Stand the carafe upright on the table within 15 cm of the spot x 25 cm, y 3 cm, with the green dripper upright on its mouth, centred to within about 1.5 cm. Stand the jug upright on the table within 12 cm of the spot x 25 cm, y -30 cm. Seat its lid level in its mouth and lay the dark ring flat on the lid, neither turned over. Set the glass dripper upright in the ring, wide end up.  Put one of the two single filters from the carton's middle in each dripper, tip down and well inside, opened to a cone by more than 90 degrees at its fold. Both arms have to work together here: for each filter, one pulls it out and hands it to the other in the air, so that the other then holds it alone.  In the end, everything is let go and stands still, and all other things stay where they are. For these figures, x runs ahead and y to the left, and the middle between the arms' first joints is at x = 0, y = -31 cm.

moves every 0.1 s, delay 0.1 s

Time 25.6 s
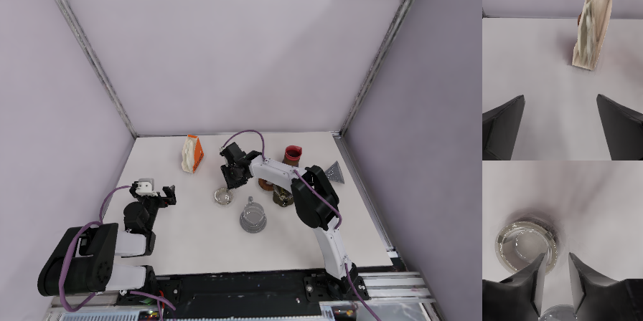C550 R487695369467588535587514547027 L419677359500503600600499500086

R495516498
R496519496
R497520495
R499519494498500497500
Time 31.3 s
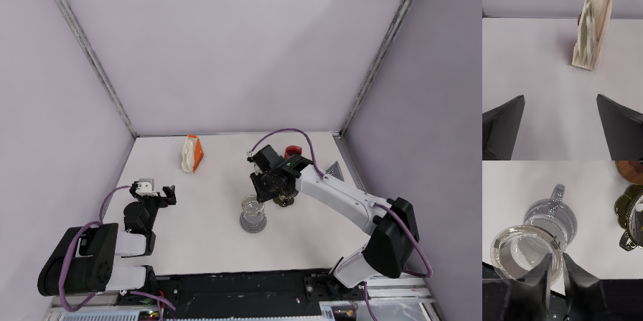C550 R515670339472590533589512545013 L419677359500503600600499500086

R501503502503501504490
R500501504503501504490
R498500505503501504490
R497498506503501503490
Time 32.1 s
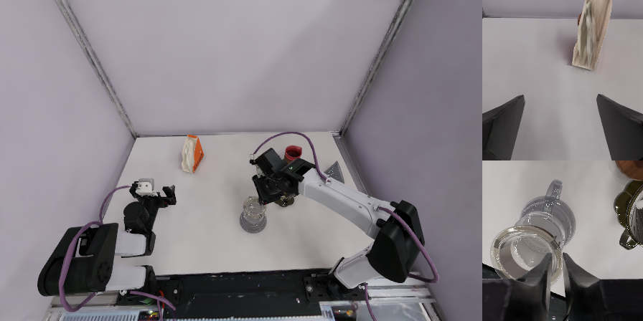C550 R516672339471589535589512544013 L419677359500503600600499500086

R498499503
R499499502
hold
hold
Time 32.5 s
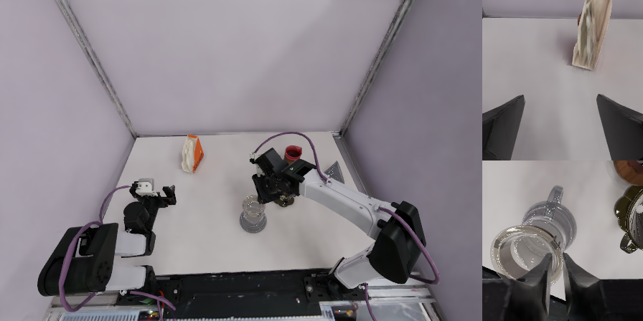C550 R515672340469588536589513543013 L419677359500503600600499500086

hold
hold
R501508499501499499490
R501515499501499498490
R501514499
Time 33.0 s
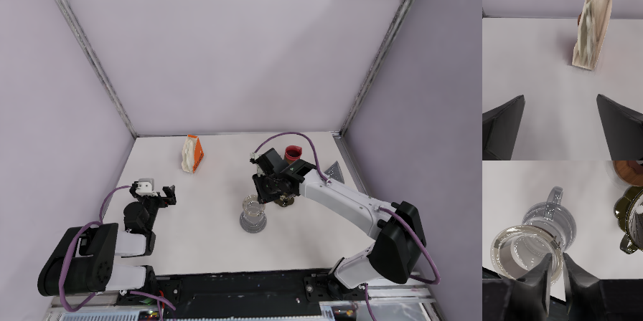C550 R516672340469588537589513543013 L419677359500503600600499500086

R498514501
R497511503
R497513503
R498512502
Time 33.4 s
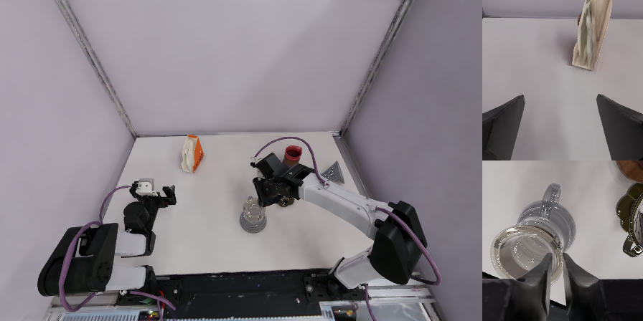C550 R516677339470588536589513543013 L419677359500503600600499500086

R498511502
R498511502
R498513502
R498512502
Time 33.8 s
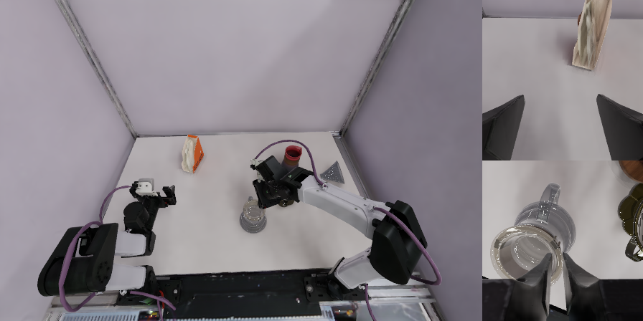C550 R516679339469588537589513543013 L419677359500503600600499500086

R498509502
R498507502
R498506501
R499506500
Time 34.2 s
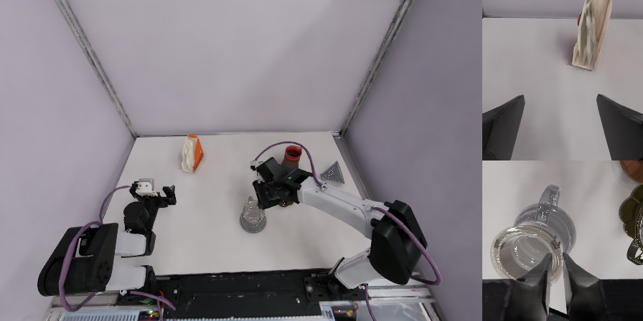C550 R516680340469587537589513543013 L419677359500503600600499500086

R500506500
R500506500
R500506499
R500503499
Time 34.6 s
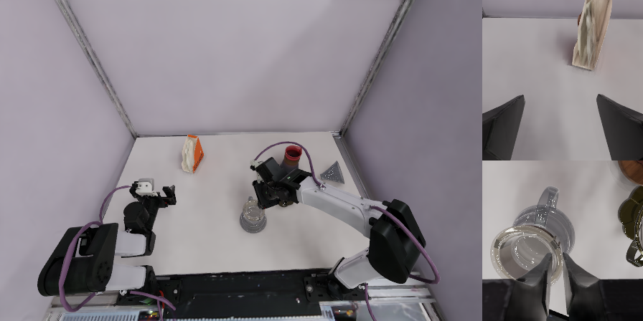C550 R516681340470588538589512543013 L419677359500503600600499500086

hold
hold
R500499500500500500515
R500499500500500500515
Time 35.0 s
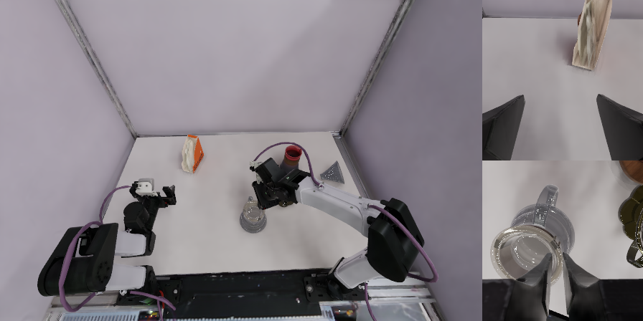C550 R516682340470588537589512543013 L419677359500503600600499500086

R500499500500500500515
hold
hold
hold
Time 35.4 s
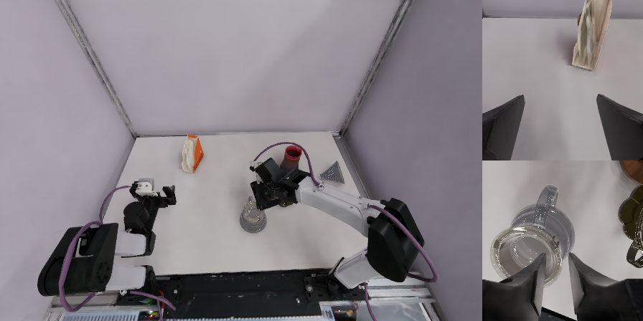C550 R516682340470588537589512543027 L419677359500503600600499500086

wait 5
R501489500
R502477501
R503470508501500499518
R504466516501500499518
R506477524501499497514
R510489530499499494500
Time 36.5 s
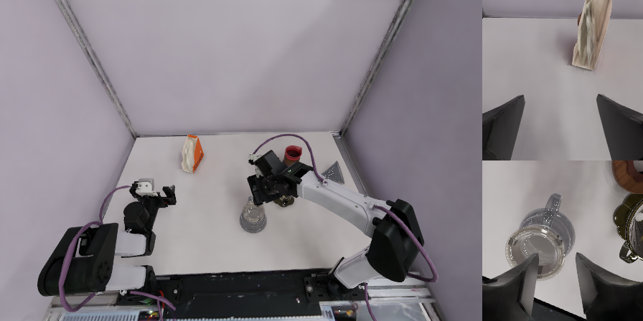C550 R515673343469587539589512545045 L419677359500503600600499500086

R511499535498499493500
R511501537498498493500
R512501538499498494500
R513501538500497495500
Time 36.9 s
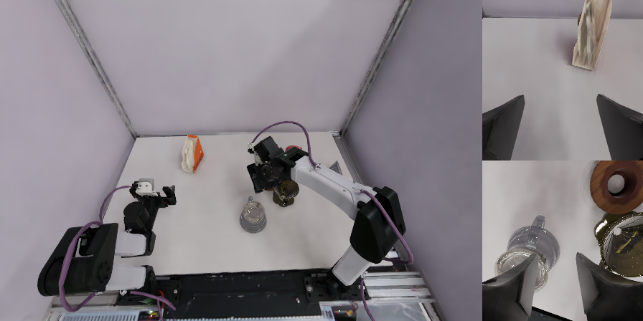C550 R516672354474588539589506545045 L419677359500503600600499500086

R513508535500497495500
R512513530499497496500
R510515525499497496500
R507513521500498498500
